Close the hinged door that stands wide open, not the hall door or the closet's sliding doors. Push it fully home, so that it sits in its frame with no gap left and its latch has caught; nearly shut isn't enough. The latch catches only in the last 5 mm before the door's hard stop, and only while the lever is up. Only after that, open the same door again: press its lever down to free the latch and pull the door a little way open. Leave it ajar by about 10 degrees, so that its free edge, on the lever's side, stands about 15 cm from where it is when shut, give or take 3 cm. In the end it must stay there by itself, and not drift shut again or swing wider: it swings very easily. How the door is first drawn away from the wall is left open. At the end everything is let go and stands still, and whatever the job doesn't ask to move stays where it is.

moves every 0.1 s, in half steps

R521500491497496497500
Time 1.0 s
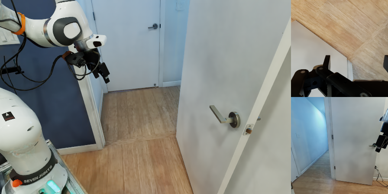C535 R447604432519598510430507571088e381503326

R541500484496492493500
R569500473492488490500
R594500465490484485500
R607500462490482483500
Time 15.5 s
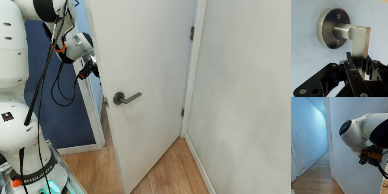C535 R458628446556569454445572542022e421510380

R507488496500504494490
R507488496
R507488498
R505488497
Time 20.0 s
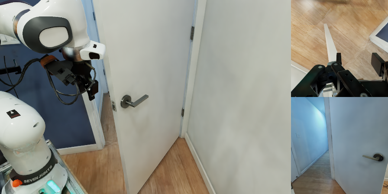C535 R443596389491598517425482563054e372528286

R629536505511498511500
R615536504506498508500
R619540513504498509500
R622544524506498510500
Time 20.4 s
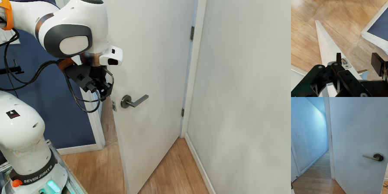C535 R454597390483595525426471561054e379520291

R629546536509498513500
R607544535506500510500
R606548545505500512500
R605552555506500510500
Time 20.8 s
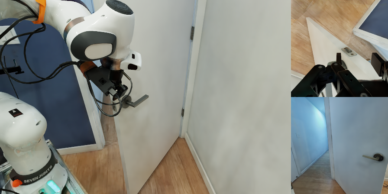C535 R464598394474591532429460558054e391512298

R612554563509500513500
R599554547504500507500
R601560550501500504500
R602564560501502502500
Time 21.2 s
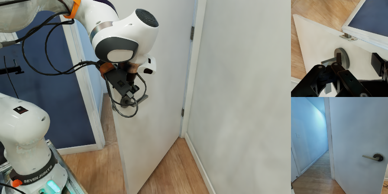C535 R471600401465586537433450555054e403506307

R604568569503502503500
R592568549
R594576550495502495500
R592578551495502495500
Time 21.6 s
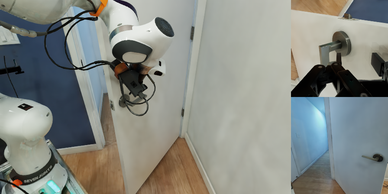C535 R478602413459580543437441551054e414501322

R589578553497502495500
R584578541493500494500
R579578529489500493500
R573576521487500493500
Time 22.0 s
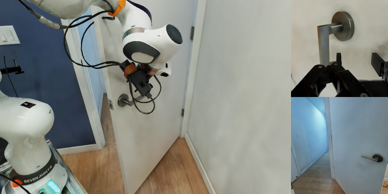C535 R483605423456577547440436548054e419500338

R569572514488500491500
R562570506488502491500
R558568499488502491500
R555566494488502491500
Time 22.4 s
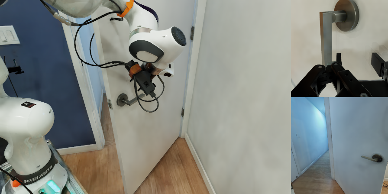C535 R486607428454576547440435547054e421501349

R554564492488502491500
R553564489489502489500
R553564489489504489500
R550564484489504489500
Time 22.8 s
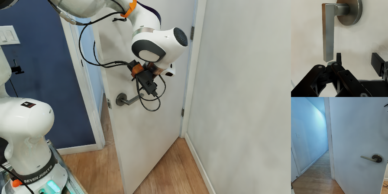C535 R488608430454576547440435547054e422502354

R547562479488504491500
R544560476488502491500
R542558474488502491500
R543558472489504489500
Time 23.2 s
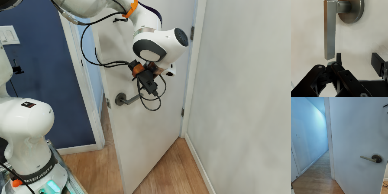C535 R488609431454576546440435547054e422502357

R543558470489504489500
R538556473490504489500
R528544481492504492500
R514530493493502494500
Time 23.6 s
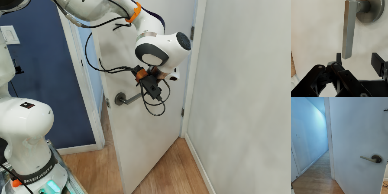C535 R493615427458579544439439550054e424503360

R504516501
R498502506
R497494503
R498490501
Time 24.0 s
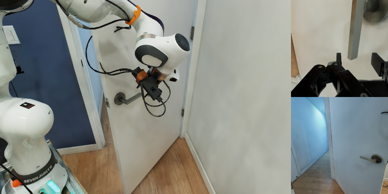C535 R494617428459580543438441551054e424504362

R498490499
R498492499
R496492499
R496494499
R494494498
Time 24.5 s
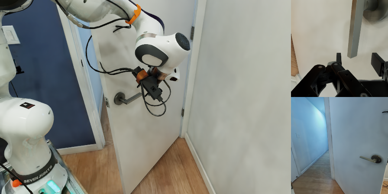C535 R494616428459580543438441551054e424503361

R494498498
R494500498
R495502497
R495504497
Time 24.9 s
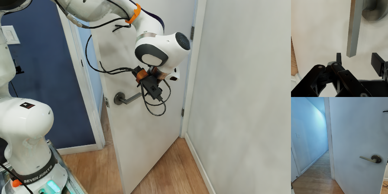C535 R494615428459580544438440550054e424503361

R495504497
R497502497
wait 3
R492514506
R486530515
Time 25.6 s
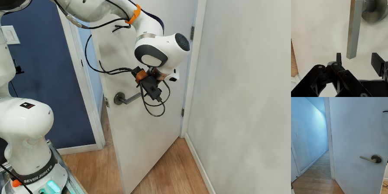C535 R493616428458580544438440551054e424503360

R474552526
R469572539
R477566533
R485560527
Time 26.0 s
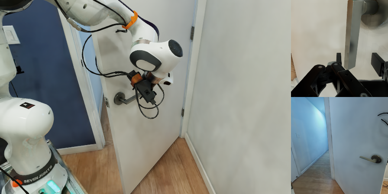C535 R487622432457579543440439552054e423504363

R494552521
R502538517501498496490
R505528512503498497489
R508520508503498497460
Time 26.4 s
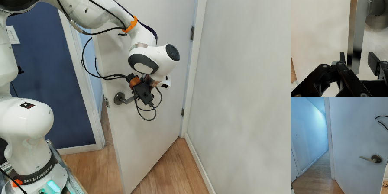C535 R486626433457579543440439552044e424505366

R511516507503498495460
R511514507503498495460
R511512507503498495467
R508508508503498497476
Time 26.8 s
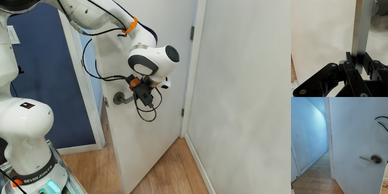C535 R486627433457579543440439552024e424505366

R511508507501498496476
R511508507501498496476
R511508507
R511508507
R511508507
R511508507
R503504511
R498502516501500496490
R474502535501506496490
R453502552501510496490
R432502569501516496490
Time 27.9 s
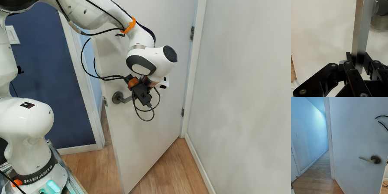C535 R483627435458579544441439553024e423504365

R420502582501518496490
R417502586501518496490
R421500587502520494490
R430498583500520494490
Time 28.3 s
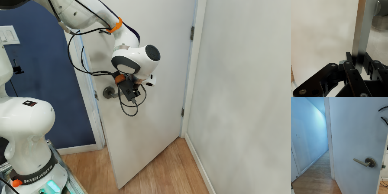C535 R470628446461578548446438557024e419502361

R438498579500520494490
R465498555500516494490
R470498552498516493490
R469498554498516493490
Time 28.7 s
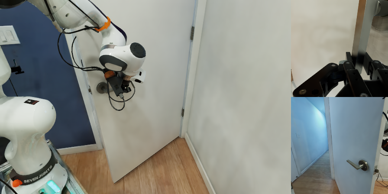C535 R461628456464578551450438560024e416502360

R463500561498518493490
R475500549497516495490
R471500556497518495490
R469502562497518497490
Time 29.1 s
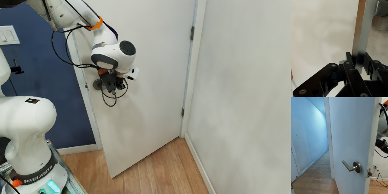C535 R453627464469579553453438563024e414502362

R463502571497522497490
R475502555496518499490
R470502565496518499490
R466504572496518499490
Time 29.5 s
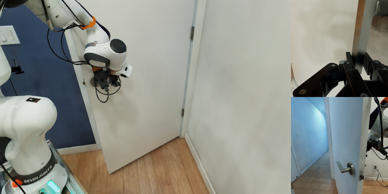C535 R447627473473579555457439566024e411502365

R462504581496520499490
R472504567496516499490
R470504573496518501490
R469504579498518499490
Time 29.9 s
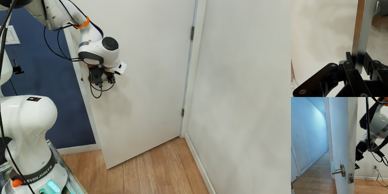C535 R441627482477579557462439570024e409504370

R464504588498520499490
R475504572498516499490
R473504578498518499490
R474504584498518499490
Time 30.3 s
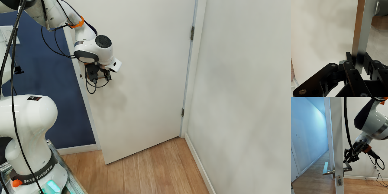C535 R436627492481579558466439572024e406506376

R470504591498520499490
R478504575498516499490
R478502583498518499490
R478502589498518499490
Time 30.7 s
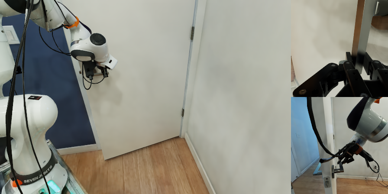C535 R432627500485579559471440574024e403509381

R476500597498520499490
R483500580498516499490
R483500587500518500490
R484498591500518500490
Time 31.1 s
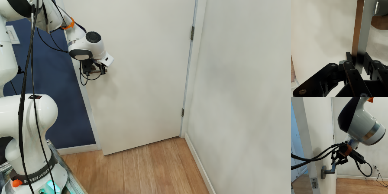C535 R427627512489579560477440576024e399513388

R483496597498520499490
R483496601499520498490
R486496600501518498490
R490494591501516498490
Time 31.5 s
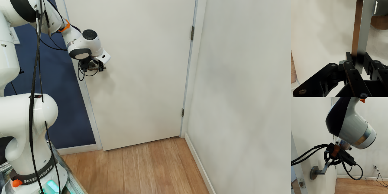C535 R424627522493580560483440578024e396518394

R496494571501512498490
R501494560501510498490
R504494549501508496490
R505496543501508496490
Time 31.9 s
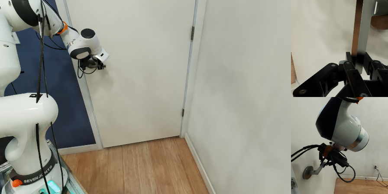C535 R422627530495580560487440579024e393522398

R506496541499508496490
R506496541499508498490
R507496537501506498490
R507496537501506498490
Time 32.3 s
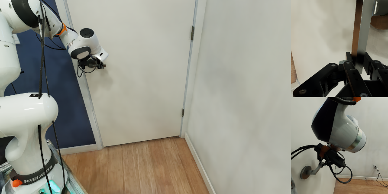C535 R421627533497580560488440579024e392524400

R507496537
R507494535
R509494529
R510496523
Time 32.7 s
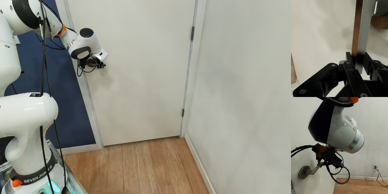C535 R421627535498579561490439579024e391525401

R511496522
R511496522
R511496522
R511496522
R511496522
R511496522
R511496522
R511496522
R511496522
R511496522
R511496522
R503514511496500514490
R494532500495500528490
R490546499493500544490
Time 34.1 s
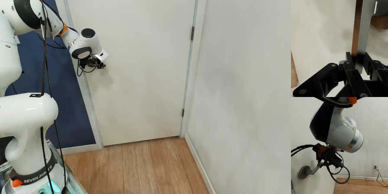C535 R420629535493580560494440579024e393525401

R484554498492498552490
R478558498491496556490
R471560499491496556490
R465562501489496555490
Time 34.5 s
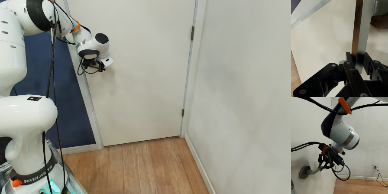C535 R418634534472577558511443581024e401527403

R460562502489496555490
R467552493492494539490
R475544485494492523490
R484536473495490509490
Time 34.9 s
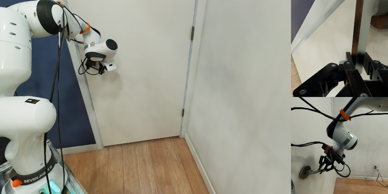C535 R416637533458571556521447582024e407529405

R490534460497488503490
R493534448495486503490
R497534435495484503490
R509522426498484485490
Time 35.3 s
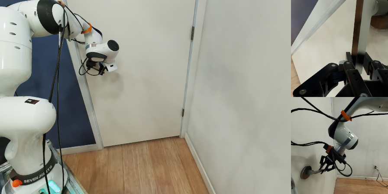C535 R417637531456570556519447582024e407528404

R523510421500484469490
R533498416502484455490
R541490409504484445490
R543484408505484441490
